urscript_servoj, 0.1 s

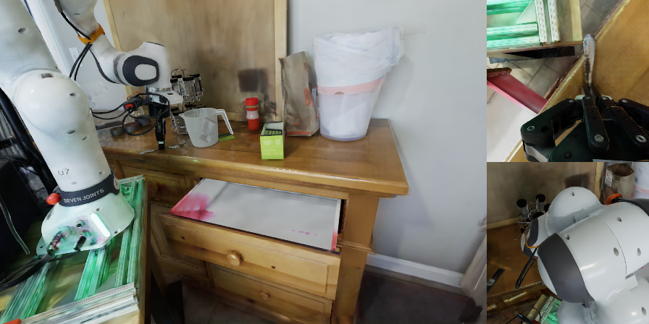R joints 26 -10 31 -162 25 145 42, 172 289 16, -19 3 -98, 11 99 1, 7. Camera 220 -598 344, 26 85 -46, 94 -33 -9
servoj([0.4506, -0.1772, 0.5465, -2.8351, 0.4353, 2.5382, 0.7294])
rq_move(236)

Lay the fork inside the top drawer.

servoj([0.4488, -0.2486, 0.5315, -2.8265, 0.4346, 2.4600, 0.7235])
rq_move(254)
